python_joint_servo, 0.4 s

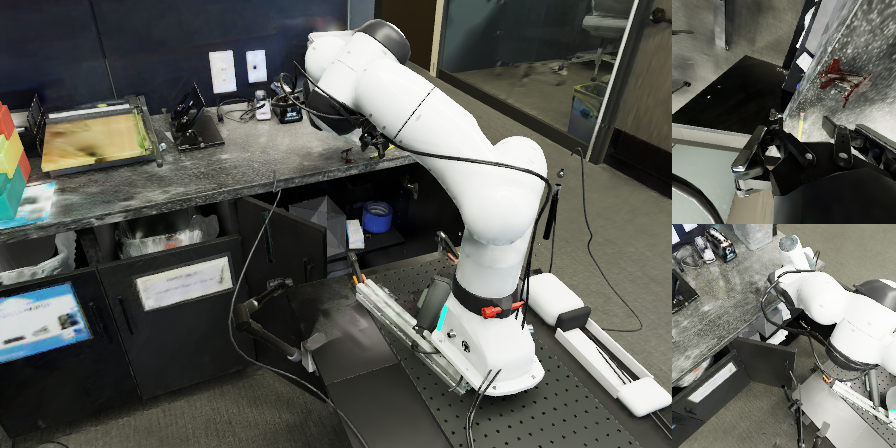R joints 47 60 -56 -97 39 142 46, 716 -55 397, 18 -33 -93, 89 46 0, 70. Camera -589 482 1097, 78 -25 -57, -30 -95 0
arm.servo_j([0.826, 1.055, -0.971, -1.690, 0.677, 2.481, 0.800])
arm.gripper.move(0.070)

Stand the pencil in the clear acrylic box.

arm.servo_j([0.821, 1.056, -0.966, -1.689, 0.683, 2.488, 0.786])
